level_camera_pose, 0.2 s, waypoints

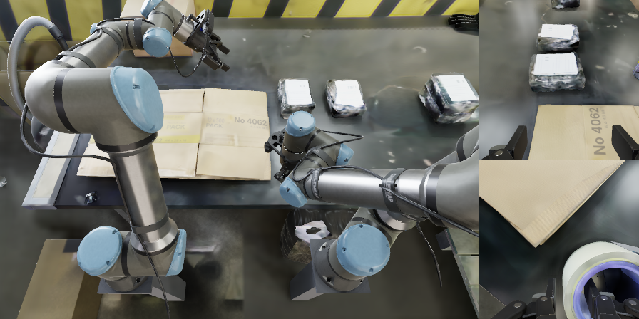R 162 901 467, 0 100 0, 70 0 71, 33. L -48 681 832, 74 68 2, 2 1 -100, 88. Camera 940, -1 86 52, 100 1 0
R540725367500600500570500571033 L488670458574568502502501400088

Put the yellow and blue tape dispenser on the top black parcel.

R540725367500600501571500571000
